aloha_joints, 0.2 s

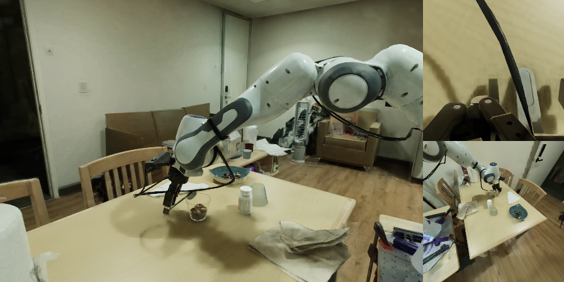R joints 23 53 -13 -82 25 149 153, 769 180 27, 26 12 -96, 42 -91 0, 54. Camera 210 756 469, 53 -81 -24, -83 -55 1
[0.406, 0.920, -0.228, -1.434, 0.438, 2.600, 2.678, 0.62]

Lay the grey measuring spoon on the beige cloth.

[0.407, 0.911, -0.228, -1.447, 0.440, 2.600, 2.678, 0.62]
